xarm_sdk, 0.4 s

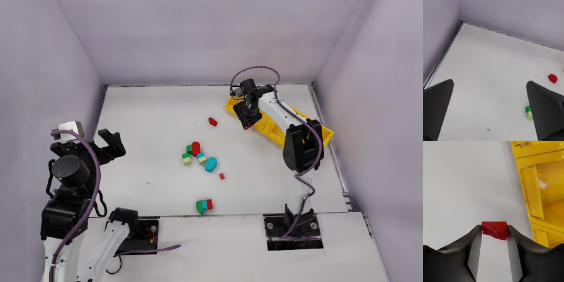R 416 -164 107, 32 11 -94, 48 -87 7, 30. L 190 323 367, 98 16 -13, 18 -97 18, 95. Camera -171 6 947, 51 -1 -86, -2 -100 0
right.set_servo_cartesian([415.7, -164.4, 107.1, 175.9, -19.4, 30.4])
right.set_gripper_position(270)
left.set_servo_cartesian([189.8, 323.4, 367.0, 125.6, -77.5, 64.3])
left.set_gripper_position(850)

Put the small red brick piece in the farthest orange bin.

right.set_servo_cartesian([565.2, -171.9, 133.9, 156.5, -33.7, 50.9])
right.set_gripper_position(0)
left.set_servo_cartesian([189.8, 323.5, 367.2, 125.5, -77.5, 64.4])
